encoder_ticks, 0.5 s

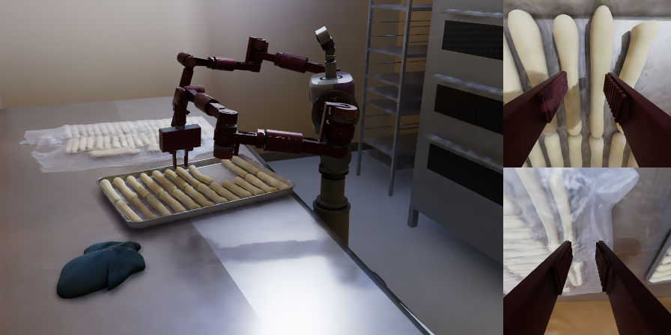R joints 16 73 2 -53 89 83 -162, 720 -219 147, 28 9 -95, -31 95 -1, 25. L joints -13 84 3 -65 -97 85 -2, 627 97 68, 7 -10 -99, -84 -55 0, 39. Base. Camera 177 2046 777, 8 -94 -34, -100 -8 0
2228,2875,2070,1440,3060,2995,208,25,1896,3001,2079,1313,942,3013,2029,39,0,0,2048

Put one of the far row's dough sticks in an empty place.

2228,2875,2070,1440,3060,2995,208,24,1933,2928,2071,1511,992,2839,2319,39,0,0,2048
